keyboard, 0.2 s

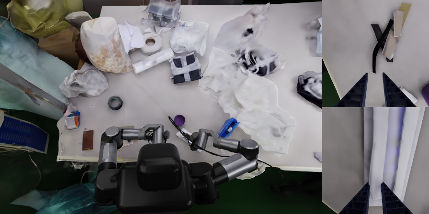R 254 1231 142, -3 100 2, 55 0 83, 22. L -13 1182 161, 0 100 0, 14 0 99, 29. Camera 1256, -1 94 35, 100 1 0

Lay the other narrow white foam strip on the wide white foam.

R> r3 w1 z12 L> f18
